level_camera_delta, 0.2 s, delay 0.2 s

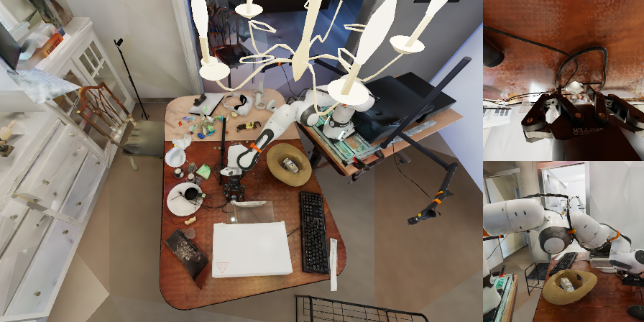R -48 1184 485, -4 70 -71, 100 0 -6, 65. Camera 1195, 0 84 55, 100 0 0

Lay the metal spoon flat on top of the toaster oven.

R501499503500500500455
